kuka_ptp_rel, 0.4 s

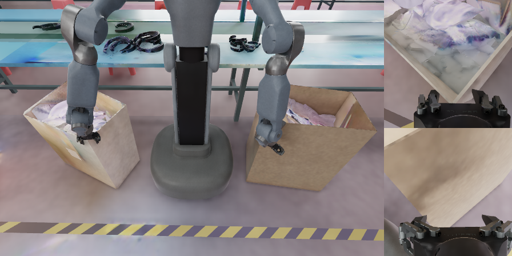R joints -120 77 25 47 70 36 -18, -274 -434 -295, 37 -37 -85, -73 -68 -3, 102. L joints 127 -72 -45 -55 -31 -23 13, -278 537 -258, 29 29 -91, 27 -94 -21, 62. Camera -964 -7 554, 71 0 -71, 1 -100 0

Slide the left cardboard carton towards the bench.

R: PTP_REL {A1 0.74, A2 -1.65, A3 0.37, A4 -1.39, A5 -5.41, A6 -0.01, A7 3.82}
R: GRIP(103.2)
L: PTP_REL {A1 0.53, A2 0.26, A3 -0.71, A4 -2.52, A5 -1.34, A6 1.10, A7 0.70}
L: GRIP(60.4)
